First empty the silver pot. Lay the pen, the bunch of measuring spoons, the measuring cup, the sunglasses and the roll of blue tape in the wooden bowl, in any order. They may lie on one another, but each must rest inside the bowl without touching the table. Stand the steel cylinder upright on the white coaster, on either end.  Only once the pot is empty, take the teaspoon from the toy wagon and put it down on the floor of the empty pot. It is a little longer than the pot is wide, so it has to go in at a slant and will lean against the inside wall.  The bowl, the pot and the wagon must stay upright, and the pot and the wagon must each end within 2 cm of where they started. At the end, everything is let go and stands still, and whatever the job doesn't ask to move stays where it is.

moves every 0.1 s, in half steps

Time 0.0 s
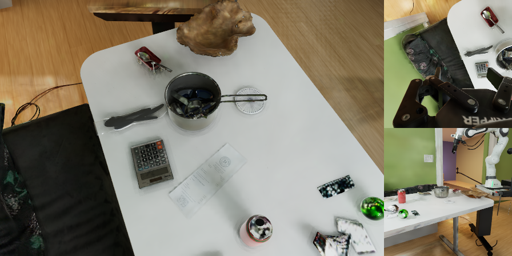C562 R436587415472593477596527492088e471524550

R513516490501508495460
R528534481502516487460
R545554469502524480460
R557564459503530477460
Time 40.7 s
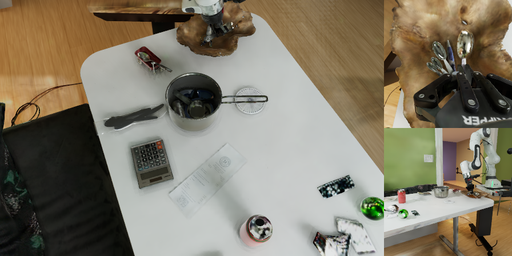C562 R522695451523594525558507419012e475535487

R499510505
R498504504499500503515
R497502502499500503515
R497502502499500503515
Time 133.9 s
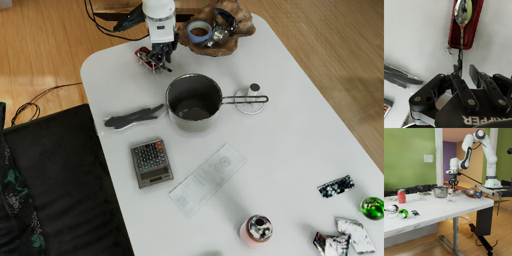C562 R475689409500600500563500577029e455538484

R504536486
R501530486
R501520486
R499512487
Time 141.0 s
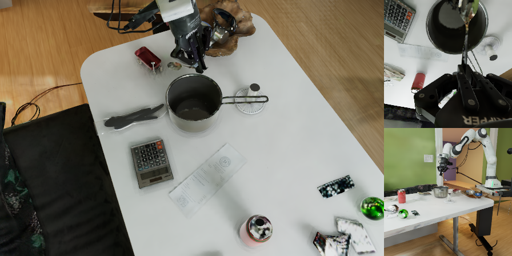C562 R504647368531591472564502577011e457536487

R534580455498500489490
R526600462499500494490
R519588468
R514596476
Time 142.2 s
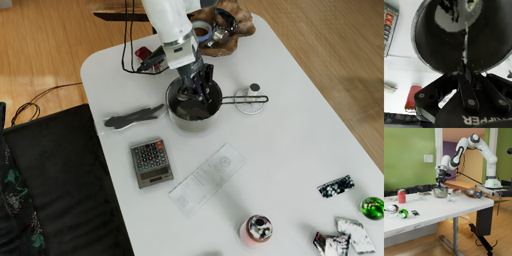C562 R507676363535589471565499576010e453552469

R512562486
R514558487
R512558488
R508548490
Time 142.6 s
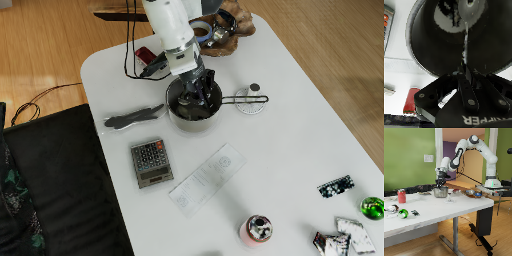C562 R508680362535589471565499576010e454555466

R507540491
R503534494501496502518
R504530495501496502518
R503530498502498503517
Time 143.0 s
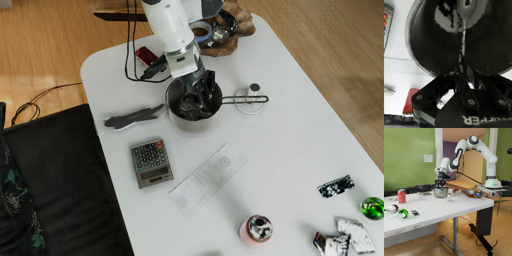C562 R509681361535589471565499576021e454557466

R504530500502498503508
R503528501
R504520500
R503510498
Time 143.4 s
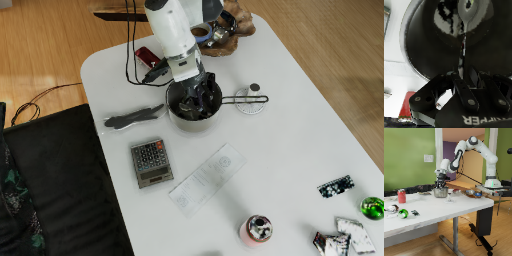C562 R509685361535589472563500578029e455559464

hold
R499496498
R498494501
R497496502
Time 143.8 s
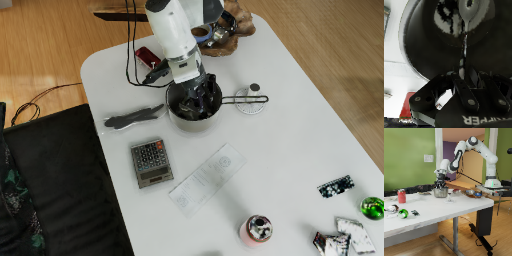C562 R509686360535589472564500577029e455559464

R492478510
R483460515
R477434520
R475414529
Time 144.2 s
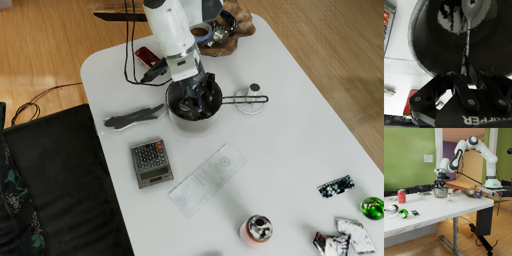C562 R508682359534589470564501576029e454557465

R475390540
R475372549507498500500
R476372554507498500500
R477378555507498500500
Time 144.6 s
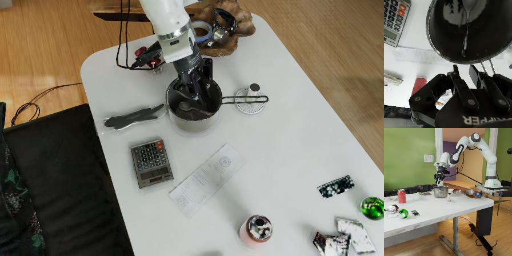C562 R505667359535588469565501576029e452550472

R480410553508496502500
R485438550508496502500
R491468545505496501500
R497484539505496501500
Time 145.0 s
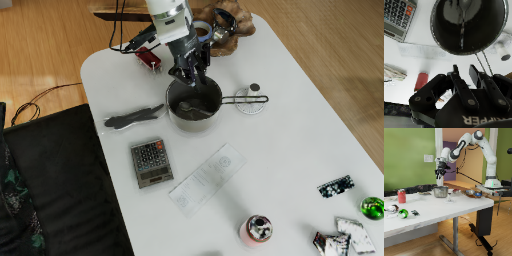C562 R503655362534589469565501576029e452542479

R500494535504494500500
R499496531506496499500
R498494529504496500500
R499494526504496500500
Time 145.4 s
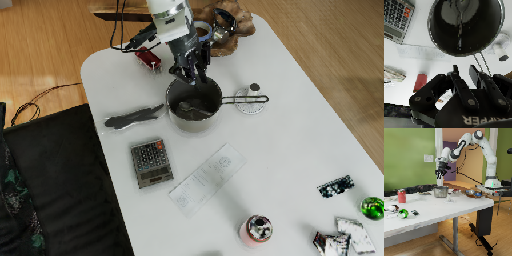C562 R503655363534589470565500576029e452542480

R498492524503494501500
R497492518
R497494511
R498498504
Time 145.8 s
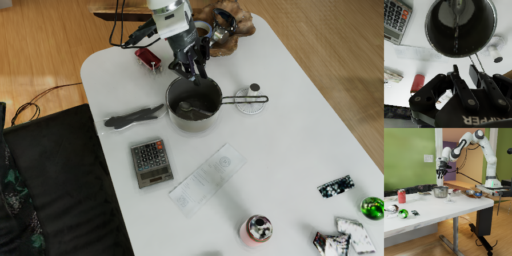C562 R503654366535589472564500577029e453540482

hold
R502502496
R502502496
R501502495
R501502495
R501502495
R501502495
R501502495
R501502495
R501502495
R501502495
R501502495
R501502495
R501502495
R501502495
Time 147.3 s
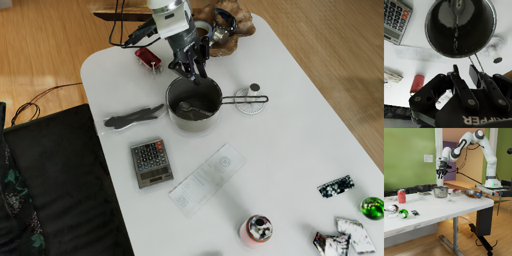C562 R503654366535589472564500577029e453540482

R502500496
hold
hold
hold
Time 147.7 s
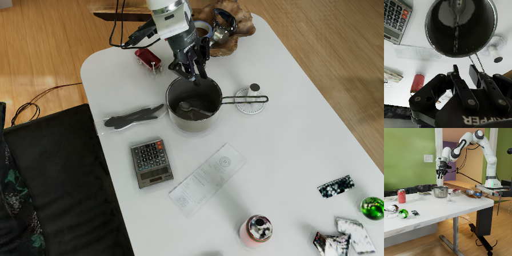C562 R503654366535589472564499577029e452540482

hold
hold
hold
hold
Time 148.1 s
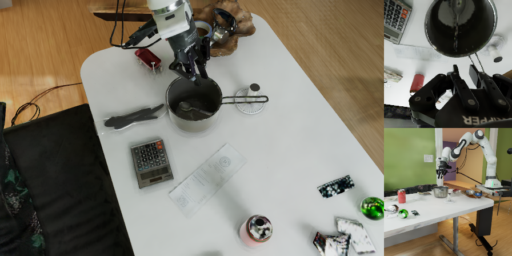C562 R503654366535589472563499577029e452540482

hold
hold
hold
hold
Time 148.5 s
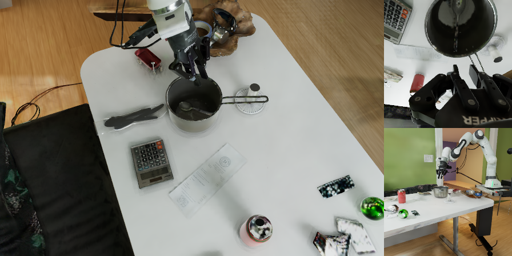C562 R503654366535589472564499577029e452540482

hold
hold
hold
hold
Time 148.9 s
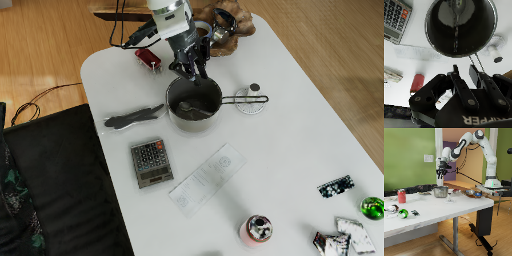C562 R503654366535589472564500577029e452540481

done
